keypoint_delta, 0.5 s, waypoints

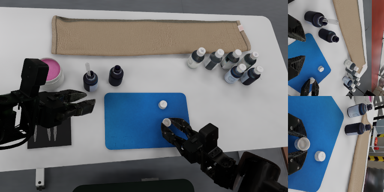R 234 829 249, -49 53 69, 83 2 56, 27. L -30 702 269, 66 59 47, 74 -37 -57, 32. Camera 855, 17 91 38, 98 -18 0

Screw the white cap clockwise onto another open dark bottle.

R472438519473472487450509461 L522501490542427462560427503
